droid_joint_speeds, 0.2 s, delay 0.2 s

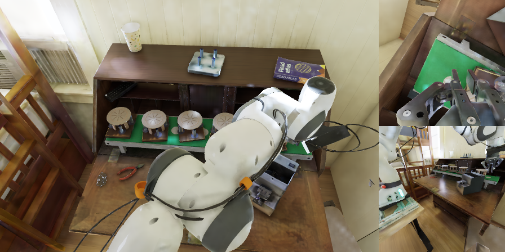R joints -51 42 0 -74 2 130 -66, 511 -621 164, 16 -18 -97, -24 95 -22, 20. Camera -18 -202 947, 64 -1 -77, -6 -100 -4

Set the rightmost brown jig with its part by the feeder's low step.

[0.04, 0.00, -0.01, 0.00, 0.00, 0.00, 0.04, 0.77]
